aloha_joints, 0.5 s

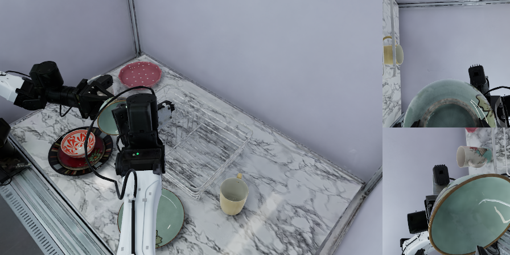R joints 46 78 72 -15 -23 82, 245 -46 345, 32 90 -31, -10 -29 -95, 42. L joints -44 78 41 38 18 -90, 273 64 288, 47 -88 2, -2 2 100, 50. Camera -30 -529 865, 50 46 -73, 68 -73 0
[-0.776, 1.367, 0.714, 0.670, 0.308, -1.577, 0.53, 0.806, 1.353, 1.263, -0.257, -0.394, 1.433, 0.45]

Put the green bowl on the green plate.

[-0.774, 1.371, 0.714, 0.661, 0.316, -1.576, 0.07, 0.829, 1.372, 1.285, -0.256, -0.364, 1.444, 0.45]
